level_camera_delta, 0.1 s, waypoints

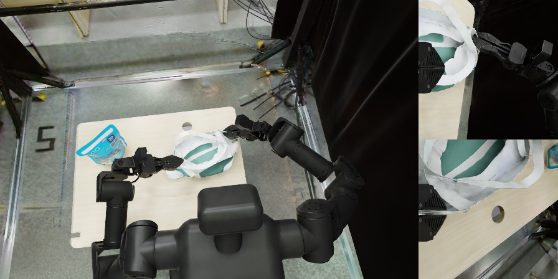R 59 1260 525, -65 73 23, 27 -6 96, 6. L -142 1156 352, 84 47 26, 30 0 -96, 0. Camera 1340, -2 93 36, 100 2 0

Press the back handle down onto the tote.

R500500500500501499522 L499499500500499500500
